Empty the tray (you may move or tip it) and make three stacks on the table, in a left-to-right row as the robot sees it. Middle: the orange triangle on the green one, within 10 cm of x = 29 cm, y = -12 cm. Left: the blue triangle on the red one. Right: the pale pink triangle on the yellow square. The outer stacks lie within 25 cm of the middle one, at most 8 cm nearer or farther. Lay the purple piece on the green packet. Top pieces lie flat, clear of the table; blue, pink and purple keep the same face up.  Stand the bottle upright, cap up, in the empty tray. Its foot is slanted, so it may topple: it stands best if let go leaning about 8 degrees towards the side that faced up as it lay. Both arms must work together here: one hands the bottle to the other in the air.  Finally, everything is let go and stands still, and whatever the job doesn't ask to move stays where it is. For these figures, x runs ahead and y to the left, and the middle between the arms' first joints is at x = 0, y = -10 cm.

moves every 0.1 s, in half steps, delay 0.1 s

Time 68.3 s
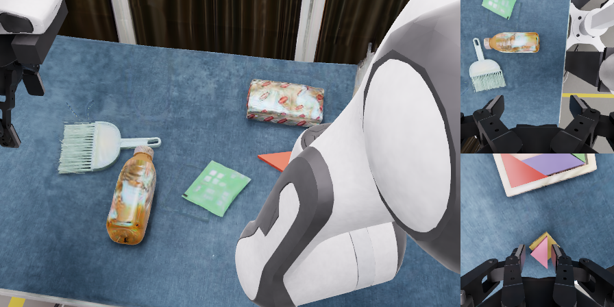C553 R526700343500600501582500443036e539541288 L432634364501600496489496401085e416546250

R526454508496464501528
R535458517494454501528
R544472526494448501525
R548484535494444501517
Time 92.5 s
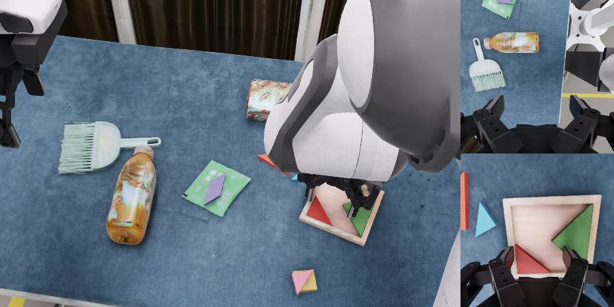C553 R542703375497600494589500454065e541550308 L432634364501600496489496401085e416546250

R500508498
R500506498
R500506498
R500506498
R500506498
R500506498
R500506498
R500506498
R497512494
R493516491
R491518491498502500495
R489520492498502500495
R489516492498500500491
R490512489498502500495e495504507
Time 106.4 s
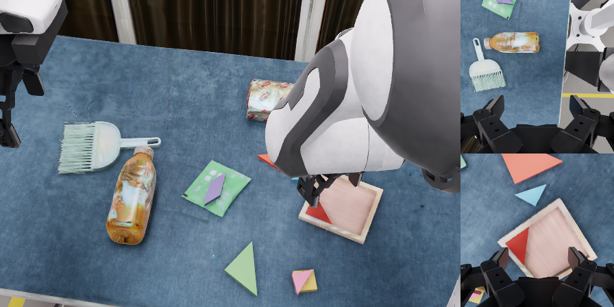C553 R543697378503600498586499550078e542547304 L432634364501600496489496401085e416546250

R521514515492488499500
R516516512492488499500
R513516506494490499500
R509514503494492499500
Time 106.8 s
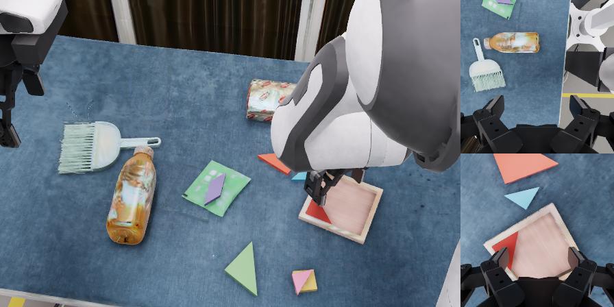C553 R545700381504600497583499556078e542550308 L432634364501600496489496401085e416546250

R507512503494494499500
R505512505
R505510503
R504508501
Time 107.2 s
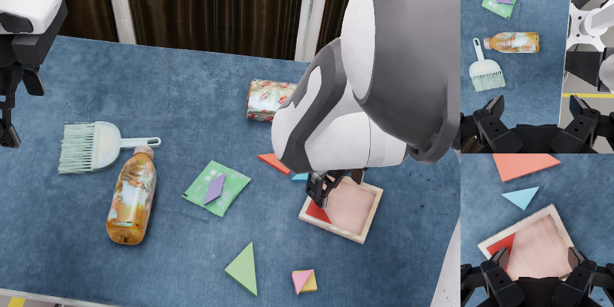C553 R546702381505600496581499559078e542551310 L432634364501600496489496401085e416546250

R502508502
R502506502
R502506500
R502508500
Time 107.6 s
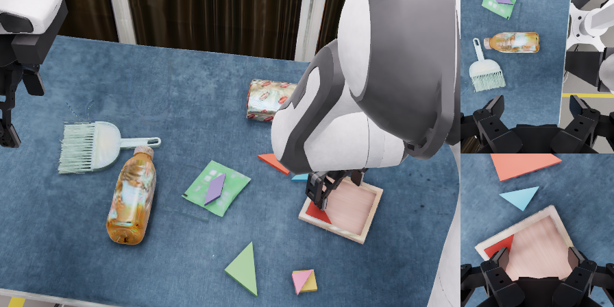C553 R546704381505600495581499559078e542552312 L432634364501600496489496401085e416546250

R502506500
R502506500
R502506500
R502506500
R502506500
R502506500
R502506500
R502506498
R502506498
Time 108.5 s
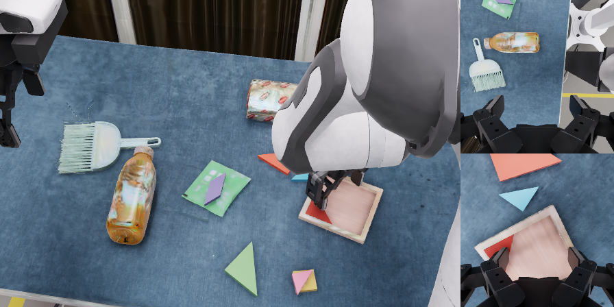C553 R546704381505600495581499559078e542552312 L432634364501600496489496401085e416546250

R502506498
R502506498
R502506498
R502506498
R505512495
R509518493
R511518492498502500495
R511518494498502500495
R513516494498500500490
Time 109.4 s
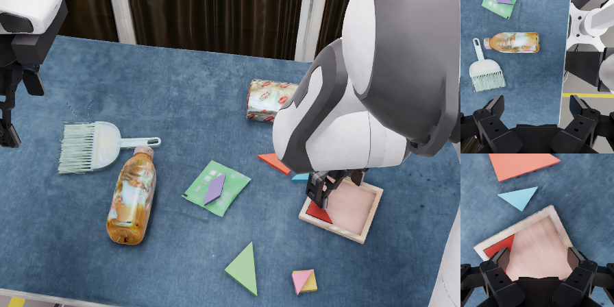C553 R547704382504600495581499559075e543552312 L432634364501600496489496401085e416546250

R509516493498500500494
R509512493498500500491
R505508493498500500495
R505504493498500500491
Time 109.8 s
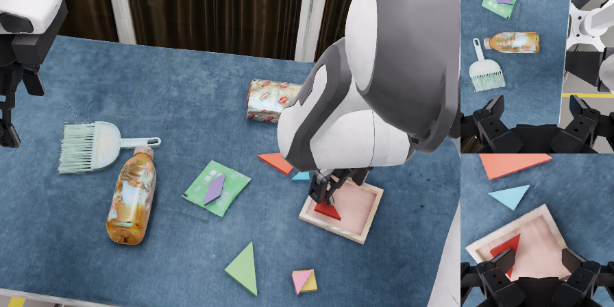C553 R549705383504600495581500559064e543553313 L432634364501600496489496401085e416546250

R503502493498500500494
R503500495498500500491
R503500493498500500495
R503498495498500500491
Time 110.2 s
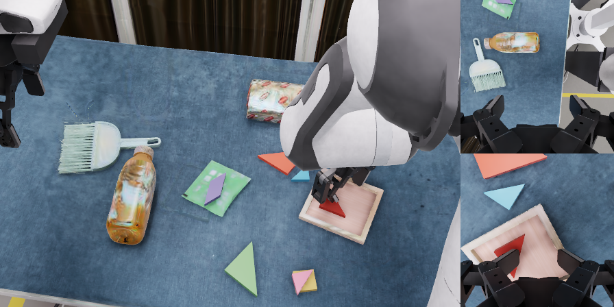C553 R550705383504600495581499559053e544553314 L432634364501600496489496401085e416546250

R503498495498500500495
R506498497498500500490
R506498497498500500495
R506496497498500500489
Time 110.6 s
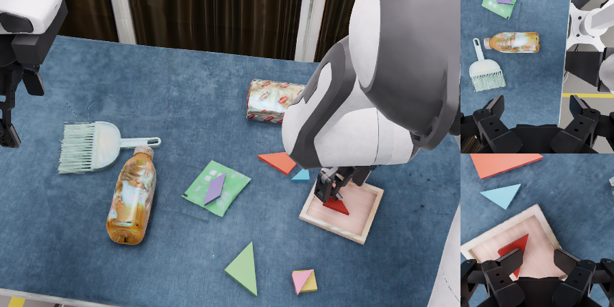C553 R550705384504600495581499559044e544554314 L432634364501600496489496401085e416546250

R506496499498500500494
R506496499498500500490
R506496499498500500495
R506496499498500500491
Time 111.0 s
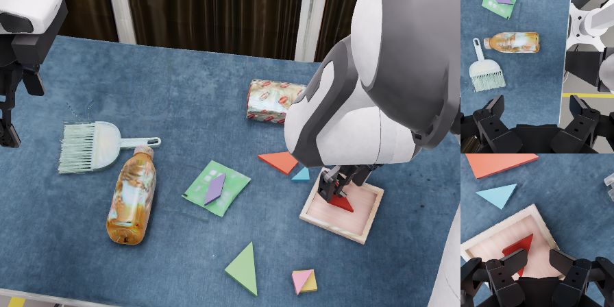C553 R551705384504600495581499559032e544554314 L432634364501600496489496401085e416546250

R506496497496498501494
R503472493
R500448488
R489434483498508502500
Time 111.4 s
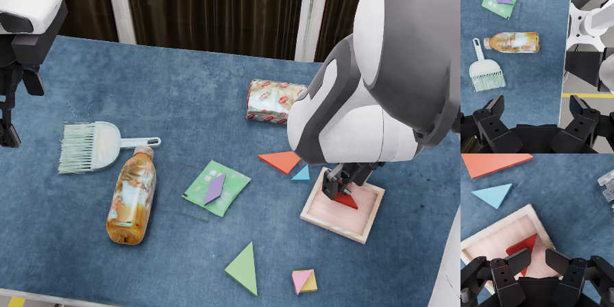C553 R553704385504600495581499559025e545554314 L432634364501600496489496401085e416546250

R479424479503518504500
R466442475505530505500
R456462466507536505500
R452478461505536507500
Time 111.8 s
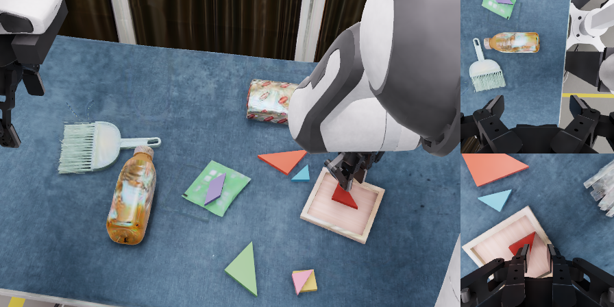C553 R552699386504600496584499554024e545551311 L432634364501600496489496401085e416546250

R456490466507532505526
R464492473509528505526
R473492480509526505523
R477494483507520503515
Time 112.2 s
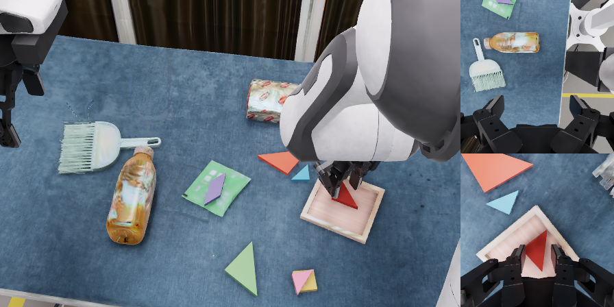C553 R548700383501600497591500542039e544551310 L432634364501600496489496401085e416546250

R480496487507514503507
R482496491506510501500
R482498491504508501500
R482498491504508501500
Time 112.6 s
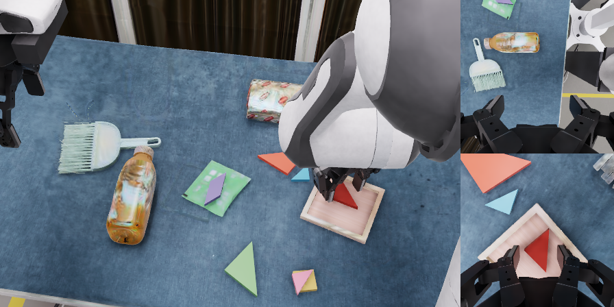C553 R548702382501600498592500539050e544551310 L432634364501600496489496401085e416546250

R483496493504508501500
R481492495504508501500
R481490495504506501500
R481488495504506501500
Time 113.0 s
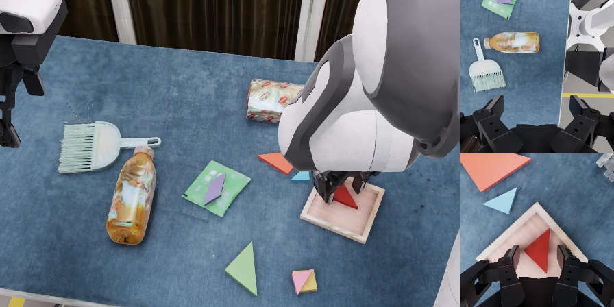C553 R548703381501600498592500539050e544552311 L432634364501600496489496401085e416546250

R481488495504506501500
R483486495504506501500
R485488494504506501500
R491488491
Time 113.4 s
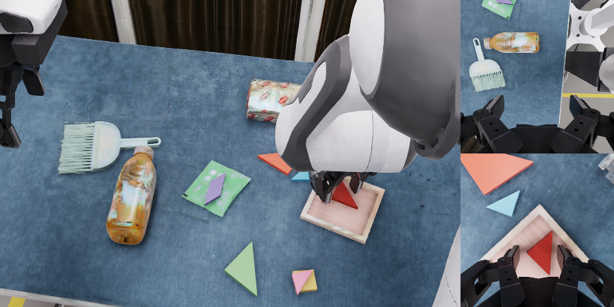C553 R546703382501600499593500537050e543551311 L432634364501600496489496401085e416546250

R499486492
R503486493
R506488497
R504494497
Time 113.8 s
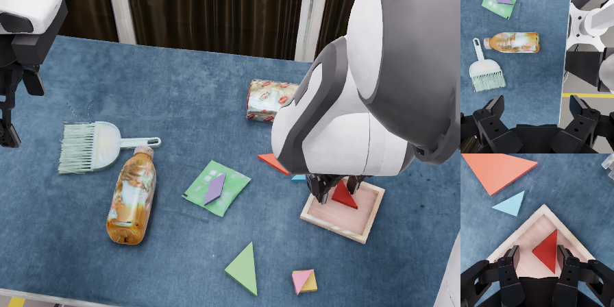C553 R545702381500600500593500536050e543551310 L432634364501600496489496401085e416546250

hold
hold
R498504500
R498504502
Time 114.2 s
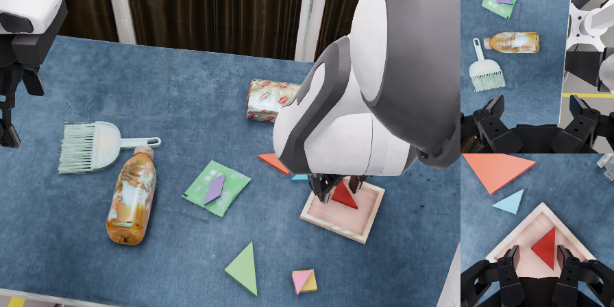C553 R546701381500600500594500535050e543550308 L432634364501600496489496401085e416546250

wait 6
R507504505498502500500
R513506506498504500500
R513506506
R513508506
R507512507
R505516507
R503520510
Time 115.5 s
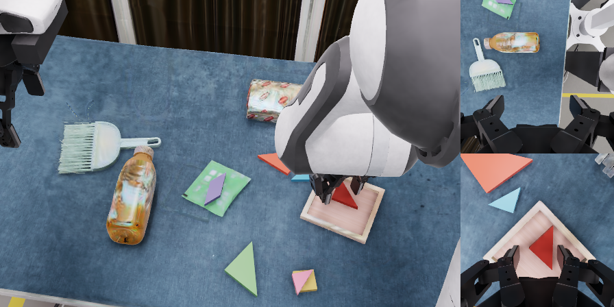C553 R546701380500600500594500534050e543550309 L432634364501600496489496401085e416546250

R503522510
R504520512
R504518512
R504512512
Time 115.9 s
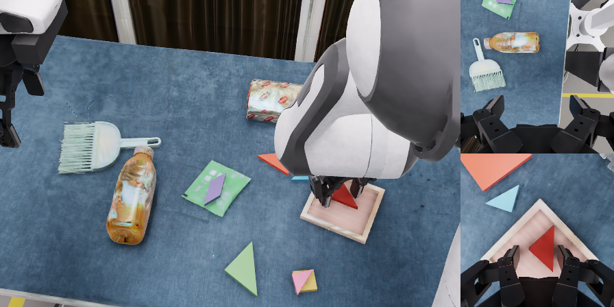C553 R547704380500600498594500534050e543551310 L432634364501600496489496401085e416546250

R502510512
R502506510
R502502510
R502500512504500501460
R502498512504500501460
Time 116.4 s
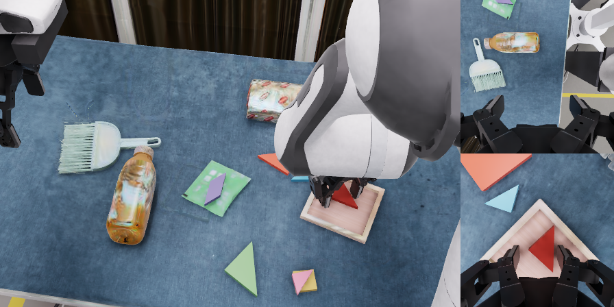C553 R547704380500600498594500534049e543551311 L432634364501600496489496401085e416546250

R502498510502500502460
R503500506502500502461
R502488500500500502470
R503474495500500500470
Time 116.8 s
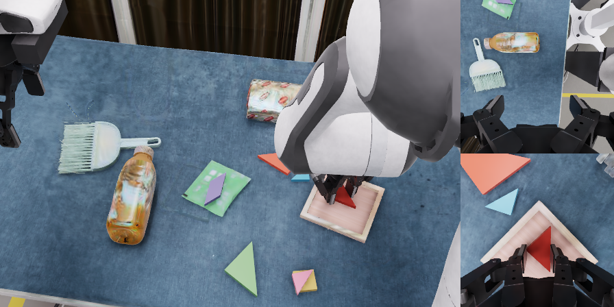C553 R547703381500600499594500534030e543551310 L432634364501600496489496401085e416546250

R488460488500504500470
R475446482500508500490
R448442467500514500490
R430444454500518500490
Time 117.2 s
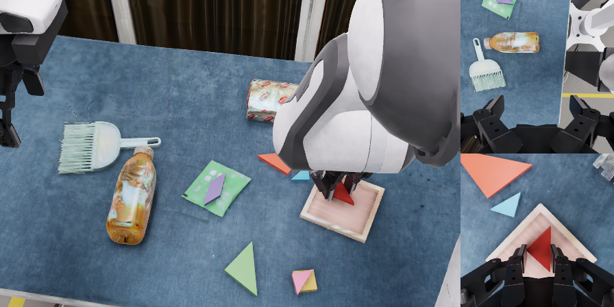C553 R545700381500600500595500532030e542550308 L432634364501600496489496401085e416546250

R427452448500518500490
R424464443498518498490
R424474441498518498490
R422482441498518498490
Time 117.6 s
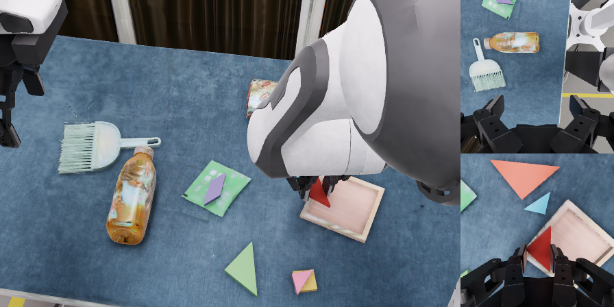C553 R533695377499600500597501523030e539546302 L432634364501600496489496401085e416546250

R418486442498518498490
R416486442500518498490
R419486444500518498490
R419486446502518498490
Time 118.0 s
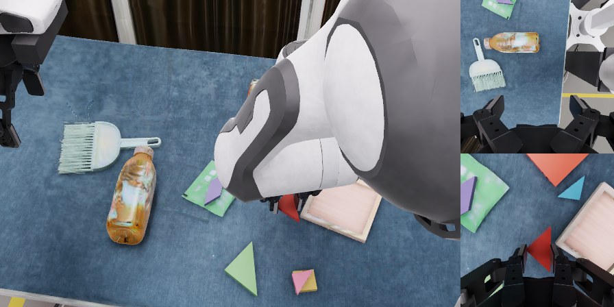C553 R520695370499600499599501514030e536545298 L432634364501600496489496401085e416546250

R419486448502518498490
R420486452502518500490
R420488452502518500490
R420488452504518499490
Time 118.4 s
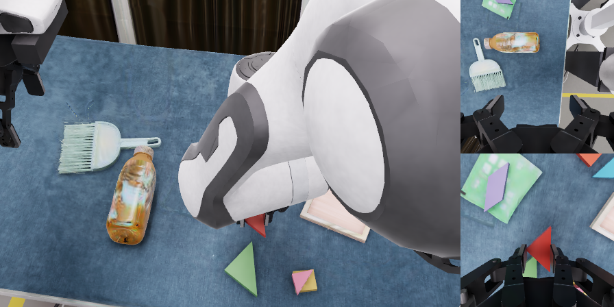C553 R506694363500600498600501505030e533544295 L432634364501600496489496401085e416546250

R420488454504518499490
R420494454504518499490
R420498456504518499490
R425502459504518499490
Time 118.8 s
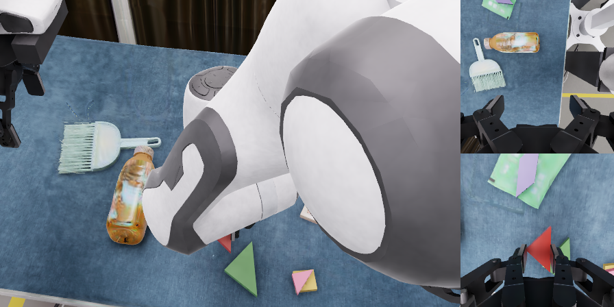C553 R493694356500600498600500496030e530544293 L432634364501600496489496401085e416546250

R445504472504514499490
R454512479504514499490
R464518487504514499490
R466524491504514499490
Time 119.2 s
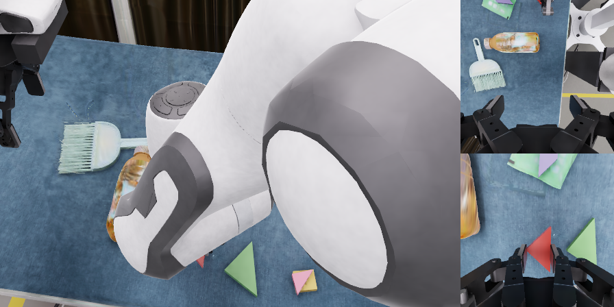C553 R484694350500600498599500489030e527544292 L432634364501600496489496401085e416546250

R471524494502512500490
R475524498502512500490
R478524503502510500490
R481524507504510499490
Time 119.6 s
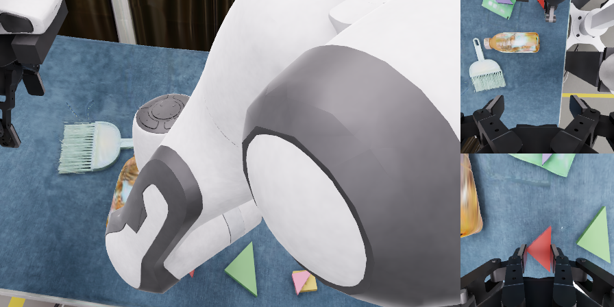C553 R480697348500600498598500483030e525545293 L432634364501600496489496401085e416546250

R485524508504506499490
R489526510
R494522511
R496520513
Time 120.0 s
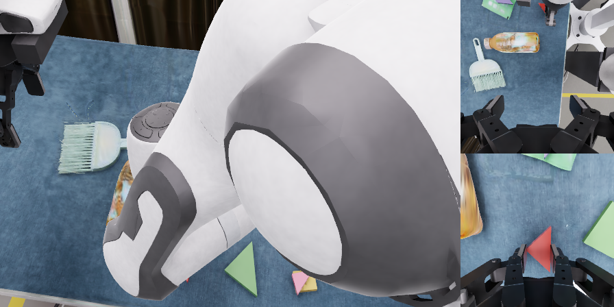C553 R479700347500600498598499480030e523547295 L432634364501600496489496401085e416546250

R496518513
R494514513
R494510511
R494506511
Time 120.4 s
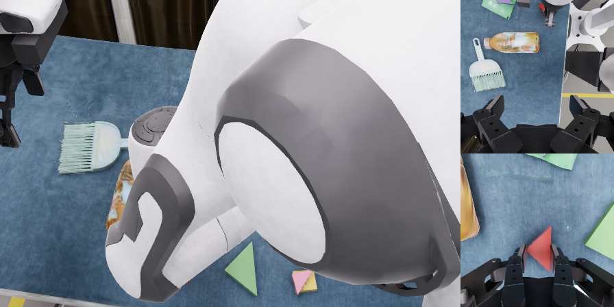C553 R479701347501600498598499479030e522547297 L432634364501600496489496401085e416546250

R494506511
R494504511
R496504511
R495506509
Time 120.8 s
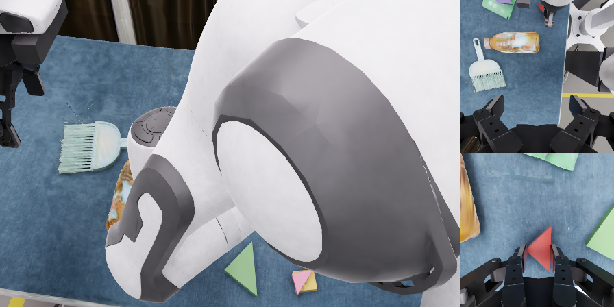C553 R479702348500600499598499479030e522548297 L432634364501600496489496401085e416546250

R497504507
R498504502
hold
hold
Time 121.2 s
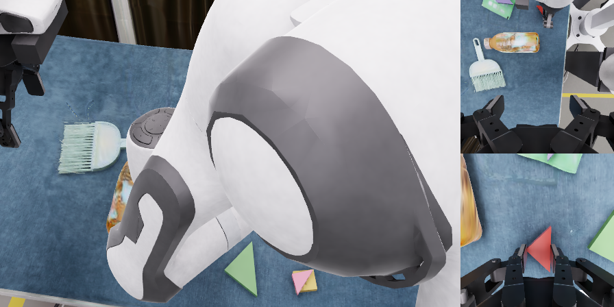C553 R478702349500600500598500479030e521548298 L432634364501600496489496401085e416546250

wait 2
R500502500
R502506500
R502506500500500500514
R502506500500500500514
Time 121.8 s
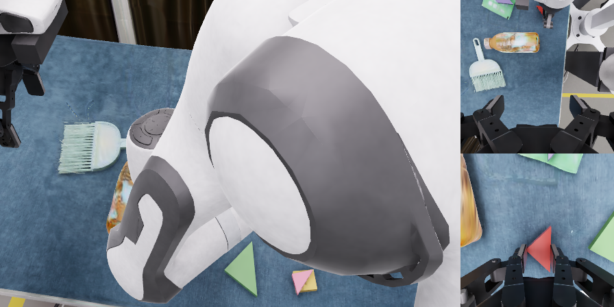C553 R478703349500600500598500479030e521548298 L432634364501600496489496401085e416546250

R502490498500500500514
R501474496500500500508
R515460504500502500500
R530446512498506500500
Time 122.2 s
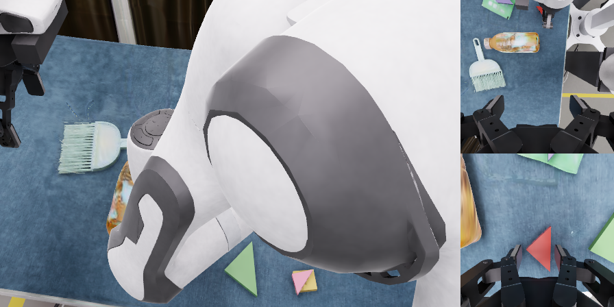C553 R478703349500600500598500479044e521548298 L432634364501600496489496401085e416546250

R556440522498508500484
R579440528496510499485
R587446529496508499487
R595460526496506499500
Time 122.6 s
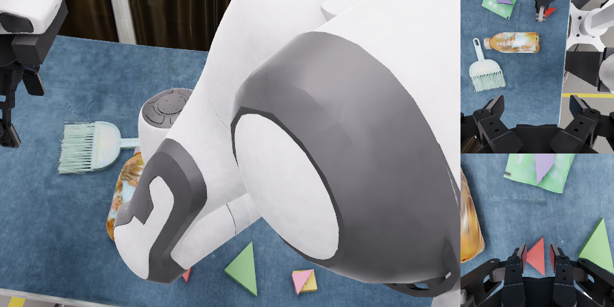C553 R483697355500600502597501474030e525546296 L432634364501600496489496401085e416546250

R597472524494506501500
R599482523494504501500
R574486509494502501500
R572486509494502501500
